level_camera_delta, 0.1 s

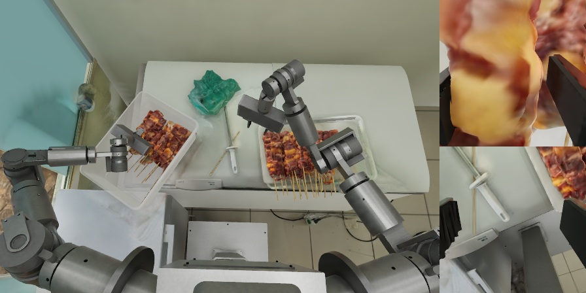R 142 995 416, 0 100 0, 89 0 -45, 61. L -377 1227 464, -2 92 39, 82 24 -52, 44. Camera 1310, 0 95 32, 100 0 0

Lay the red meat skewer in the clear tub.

R537521522502493503499 L500500500500500500494
